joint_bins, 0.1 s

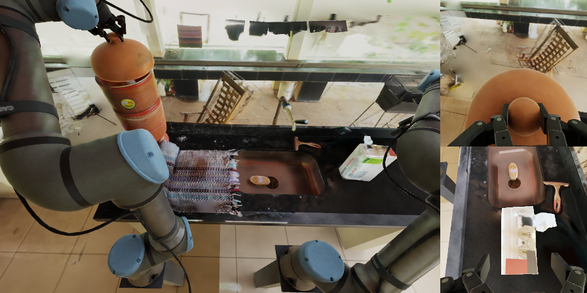R joints -131 -125 -50 -114 108 -130, 454 -769 275, -2 47 -88, 100 -6 -6, 88. L joints -66 -96 -55 -85 84 12, 634 419 607, 56 11 -82, 19 -98 -1, 44. Camera -97 21 894, 63 0 -78, 2 -100 2

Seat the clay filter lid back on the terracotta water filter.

128 128 128 128 128 128 255 128 128 128 128 128 128 10
